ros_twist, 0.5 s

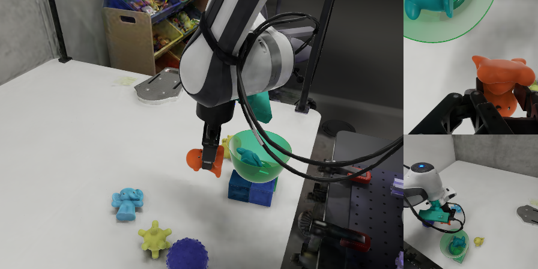R 461 -9 162, 10 3 -99, -31 95 0, 43. Camera 259 519 640, 31 -75 -59, -93 -38 0

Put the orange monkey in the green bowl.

twist: {linear: {x: -0.088, y: -0.108, z: 0.014}, angular: {x: 0.04, y: -0.14, z: -0.01}}
gripper: {position: 0.033}
